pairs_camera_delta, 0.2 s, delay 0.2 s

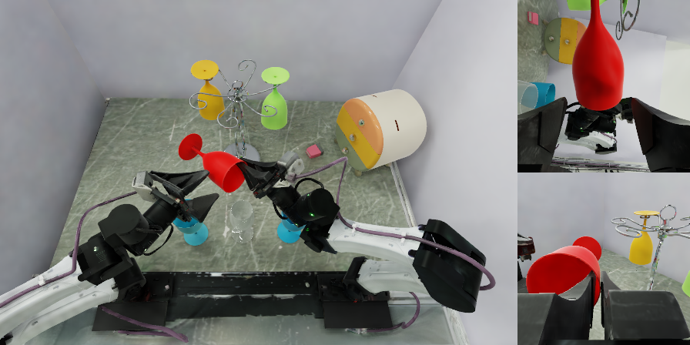R -38 -24 657, -70 -71 -1, 65 -64 41, 5. L -119 29 634, 56 -69 46, -11 -62 -78, 86. Camera 854, 4 -52 -86

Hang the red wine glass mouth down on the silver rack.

R: grip=-5 | L: position x=+15 y=-24 z=+12 rotation rx=+0.7 ry=+0.9 rz=+0.2 grip=+1
